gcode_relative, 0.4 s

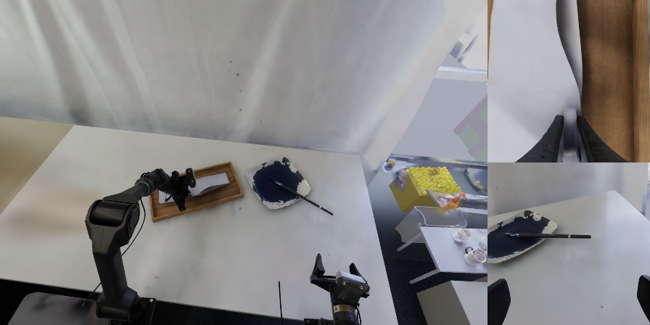R 179 -306 155, 96 -6 -28, -10 -98 -15, 100. L 427 229 47, 32 -28 -91, -89 -41 -19, 8. Camera -81 -26 922, 63 4 -78, 10 -99 3

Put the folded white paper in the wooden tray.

T2 G91 G1 X-1.9 Y-0.6 Z-5.2 A-0.2 B0.7 C0.1 S0.0
